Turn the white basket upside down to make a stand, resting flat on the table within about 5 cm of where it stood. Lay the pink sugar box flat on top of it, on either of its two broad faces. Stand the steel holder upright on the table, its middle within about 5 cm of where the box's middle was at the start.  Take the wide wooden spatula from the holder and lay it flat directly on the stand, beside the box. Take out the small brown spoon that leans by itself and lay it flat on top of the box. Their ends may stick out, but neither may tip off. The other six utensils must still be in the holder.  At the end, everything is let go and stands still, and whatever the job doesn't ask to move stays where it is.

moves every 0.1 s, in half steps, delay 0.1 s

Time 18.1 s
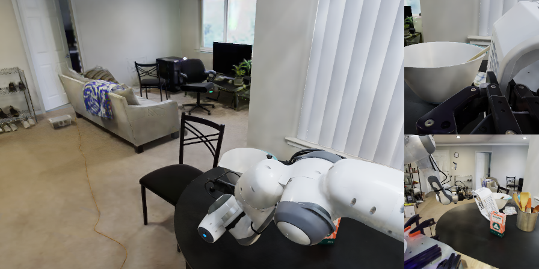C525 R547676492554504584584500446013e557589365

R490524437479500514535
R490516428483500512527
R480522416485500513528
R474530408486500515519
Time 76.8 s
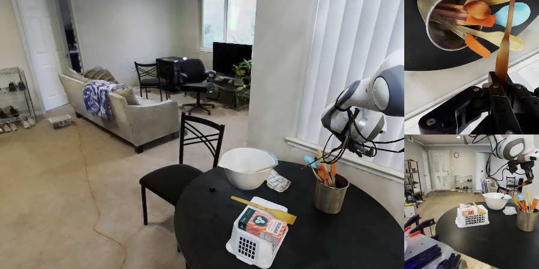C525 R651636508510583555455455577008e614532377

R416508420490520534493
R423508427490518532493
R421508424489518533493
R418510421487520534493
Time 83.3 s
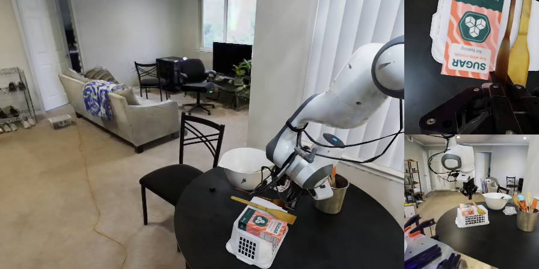C525 R574667443482593531541479589008e594520361

R506562511509492484493
R512564525508494488493e433562525
R512566528508494488493
R507562522505494491493
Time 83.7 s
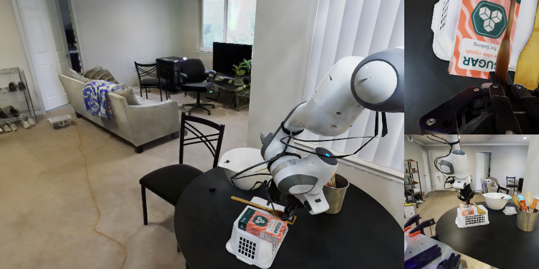C525 R573676441486593533540475588008e588527366

R505558518505494491493
R506544517504494493493
R509532517504494493493
R509518517503496494493
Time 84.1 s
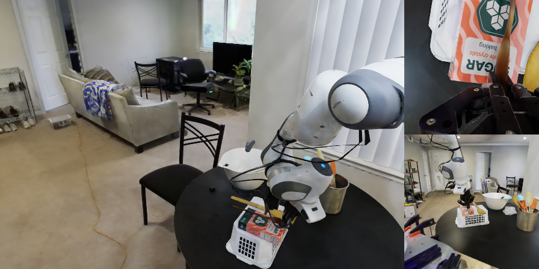C525 R572685442487593534538473588008e581534367

R511510515504496496493
R510504512504496496493
R510502509504496496493
R509500508501496496523
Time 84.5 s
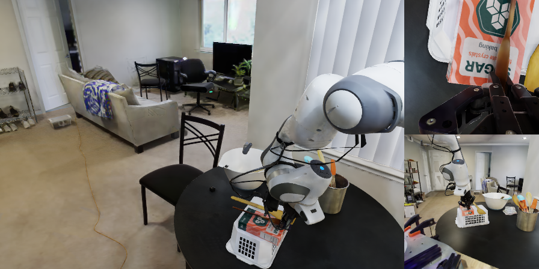C525 R573686443487593534539473588008e579536367

R509498508501494496523
R507496507501496496540
R509496505501496496539
R510496504501498496540
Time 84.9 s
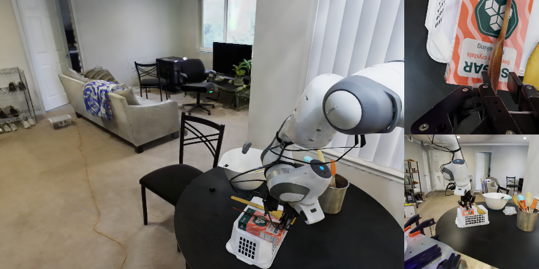C525 R572685443487593535538472588036e579536367

R510496504501498496540
R509496502500498497536
R507496501500498497527
R514466491500496494518
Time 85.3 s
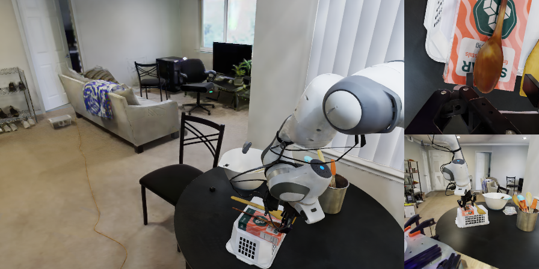C525 R573685443487593535538472588067e580535367

R520436481500492494509
R544428494498486490500
R563430506497480489500
R579438521497476489500
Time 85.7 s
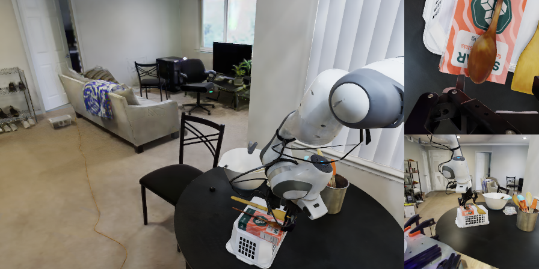C525 R576681444490593534530470591081e583533367

R564456513498484493500e555458491
R563472512497484492492
R556482513495480490492
R560488523494474489495
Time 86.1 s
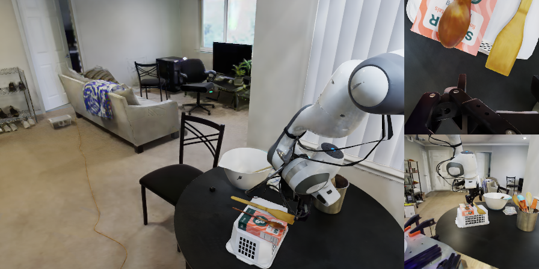C525 R588675451493594534517468593075e591528368

R546490515494482492500
R550494519494482492500
R553496528493478490500
R562500536494474489500
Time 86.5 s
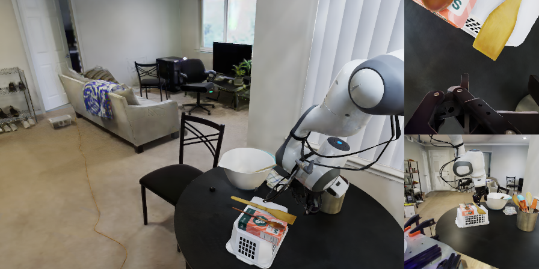C525 R597674456495595532503468595072e592528368

R548502531495482490500
R550508538495480490493
R553510543495474487493
R566512553494470486495
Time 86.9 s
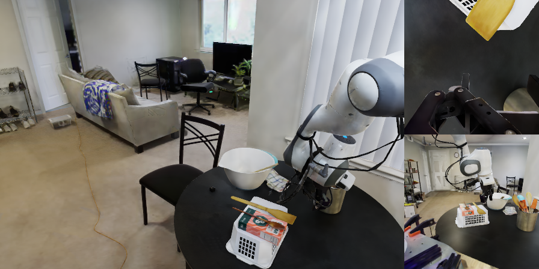C525 R606673461497595530492470595068e593529370

R553512543495476490500
R556512546495476490500
R561512548495474487500
R569512555494470486500
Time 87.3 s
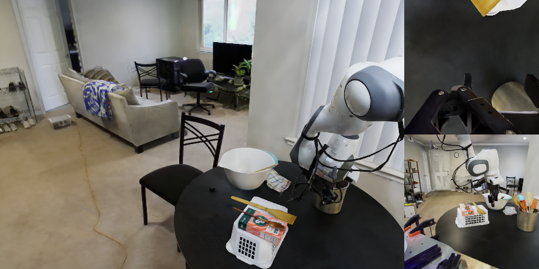C525 R616673468501596529476472593066e595532373

R554512545495476490500
R557514547495476490493
R560514550495474487493
R570512557494470486495
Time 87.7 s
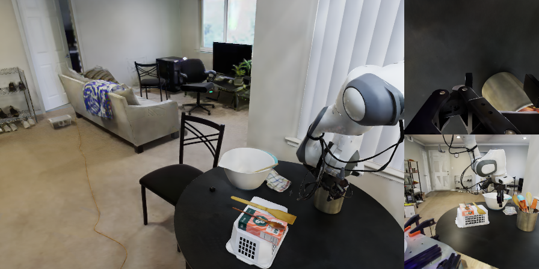C525 R625673475504596528463475590059e598536377

R554512545494476489500e531530528
R557514547494476489500e535534530
R562514551495474487500
R566514558495470487500
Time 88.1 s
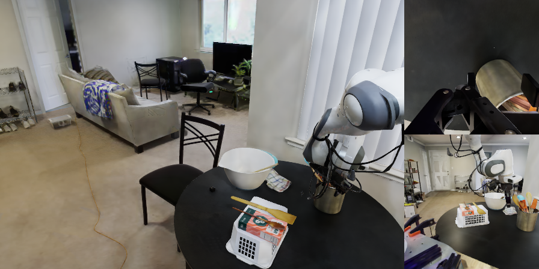C525 R634674481508596528452479585059e601540380

R550514546495476490500
R554516547495476490492
R559516551494472489492
R568518560494470486495
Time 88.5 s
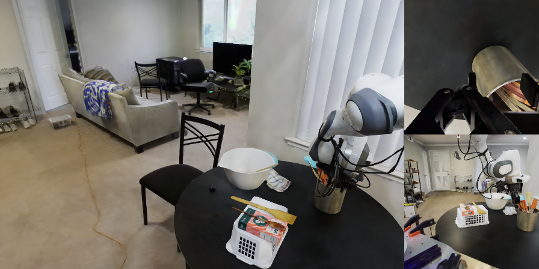C525 R644674489511595528439484578051e606545384

R556516549495476490500
R560518550495476490500
R563520553494474489500
R565522557494472486500
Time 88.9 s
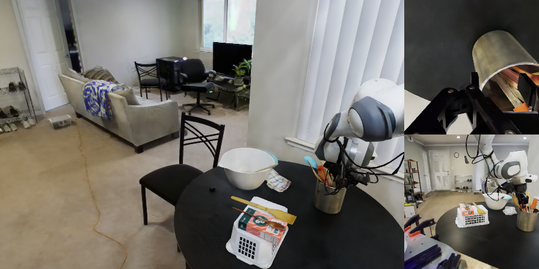C525 R654675496513595528429489570051e610551387

R554520550494476489500
R547526543495478490493
R538530538497480492493
R533530535497482492495
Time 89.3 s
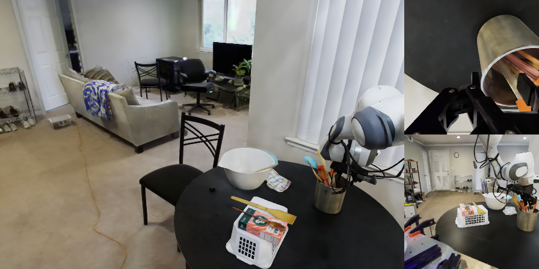C525 R662677502516594529422494562044e614558390

R525530532495484493500
R521526527496486496500
R517522523497488497500
R516518521497490497500
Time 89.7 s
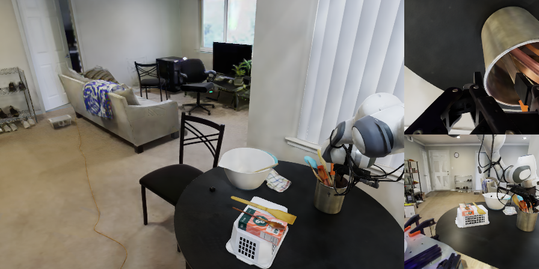C525 R665680505518594530418497557044e617563391

R516518518496492499500
R515518516496492499500
R515518516496492499500
R510514512497494500500
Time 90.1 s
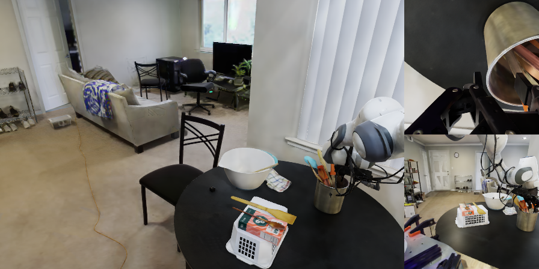C525 R667681507519594530416499554044e618566392

R506512508
R502510504
R500508503
R499506501
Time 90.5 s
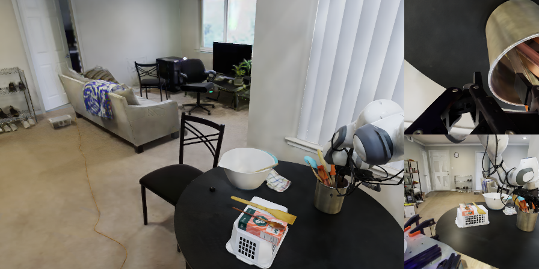C525 R668682508519594530415500553044e619568392

R501506501
R501504501
hold
hold
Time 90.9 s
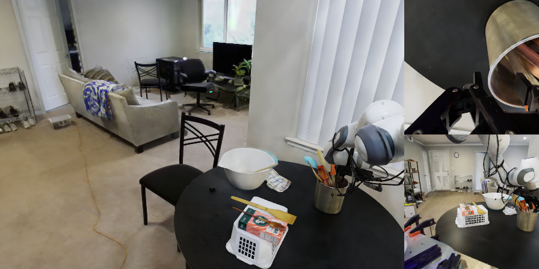C525 R669683508518594529415500553044e621569392

hold
hold
hold
hold
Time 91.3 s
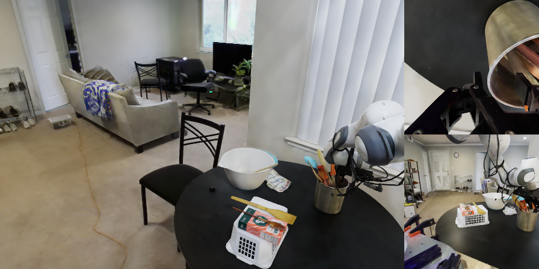C525 R668683508517594529415499552044e621570392

hold
R504514504499500499495
R507530510499500499495
R512546517501500499490
R516558521501500499495
R517560523501502499492
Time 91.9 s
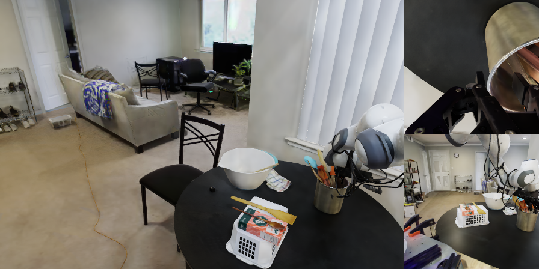C525 R669687509517594528414500551034e622574393

R515556525
R511542524
R508528524
R505516518503504500495
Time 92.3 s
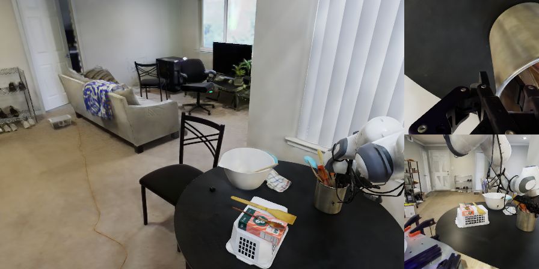C525 R670694510518594528414501551030e624582393

R503506514503504500495
R503500511503504500491
R502498507503504500494
R502498504501504501476
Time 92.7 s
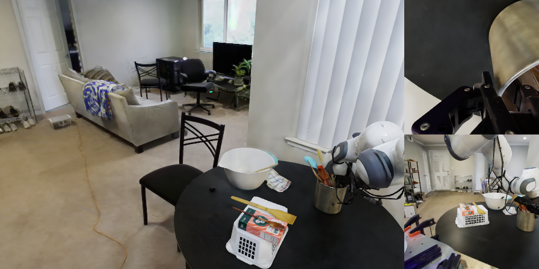C525 R671696512517594529414501551022e626585393

R502500504501504501481
R503500503500504500484
R501502501500502500493
hold
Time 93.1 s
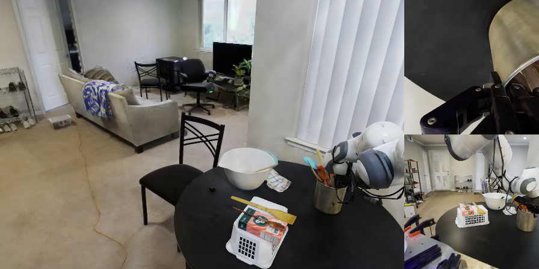C525 R671695512517594529414500552005e626586393

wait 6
R500484500
R499468499500502500496
R475446468500518500496
R451424438500536500496
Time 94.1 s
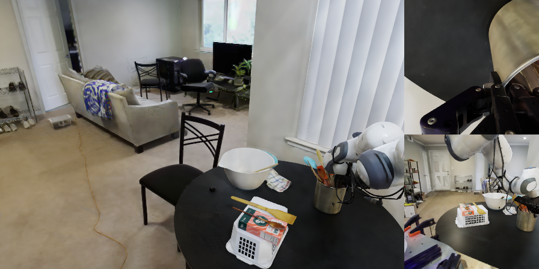C525 R671696512518594529415500553005e625585393

R434420418500542500496
R424422405501542499496
R427428400503540500495
R450438413504532501495
